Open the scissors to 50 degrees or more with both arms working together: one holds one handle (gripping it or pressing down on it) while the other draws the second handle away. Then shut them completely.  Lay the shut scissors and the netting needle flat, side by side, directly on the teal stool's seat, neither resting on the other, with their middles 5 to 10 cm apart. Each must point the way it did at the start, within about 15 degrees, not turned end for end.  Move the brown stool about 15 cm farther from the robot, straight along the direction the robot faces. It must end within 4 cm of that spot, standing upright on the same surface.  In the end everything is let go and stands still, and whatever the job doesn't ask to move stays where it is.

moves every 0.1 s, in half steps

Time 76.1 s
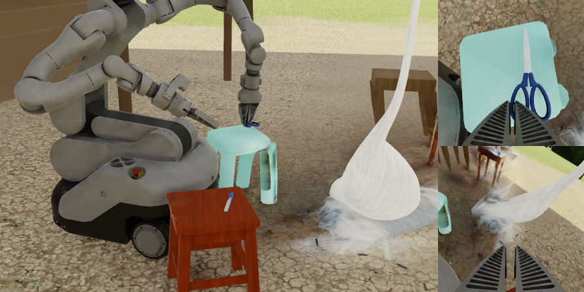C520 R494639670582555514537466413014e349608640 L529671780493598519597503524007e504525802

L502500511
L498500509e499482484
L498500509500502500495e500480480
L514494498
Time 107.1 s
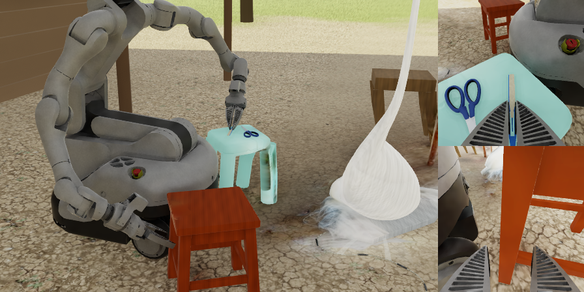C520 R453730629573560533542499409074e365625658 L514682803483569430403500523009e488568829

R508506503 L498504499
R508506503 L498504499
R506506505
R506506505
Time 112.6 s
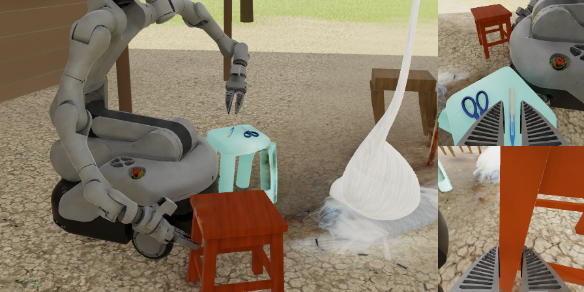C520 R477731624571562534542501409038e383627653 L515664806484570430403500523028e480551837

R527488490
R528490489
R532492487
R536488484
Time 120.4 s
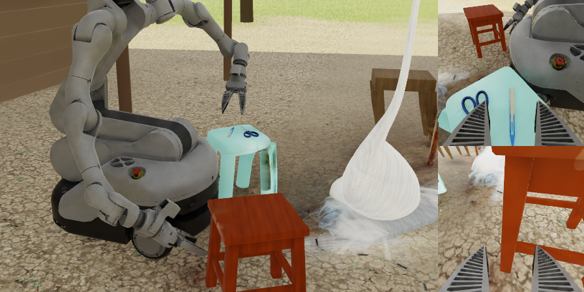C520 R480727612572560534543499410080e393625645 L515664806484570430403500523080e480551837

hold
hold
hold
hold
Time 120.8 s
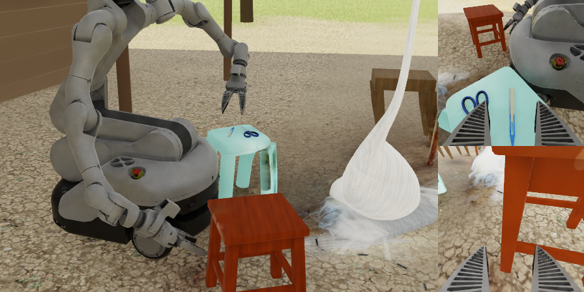C520 R480727612572560534543499410080e393625645 L515664806484570430403500523080e480551837

hold
hold
hold
hold
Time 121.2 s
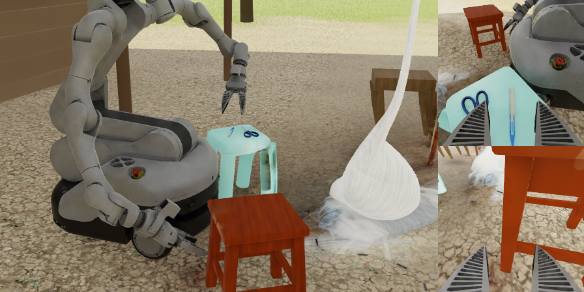C520 R480727612572560534543499410080e393625645 L515664806484570430403500523080e480551837

done
